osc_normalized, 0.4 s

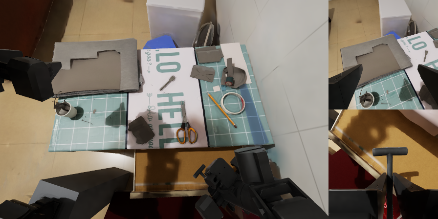R 211 -146 27, -2 34 -94, 80 -55 -22, 8. L 353 306 273, 76 0 -66, -2 -100 -2, 86. Camera 242 5 519, 30 9 -95, 26 -96 0

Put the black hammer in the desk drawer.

[0.005, -0.005, -0.031, -0.001, -0.032, 0.078, 1.00, 0.000, 0.000, 0.000, 0.000, 0.000, 0.000, -1.00]
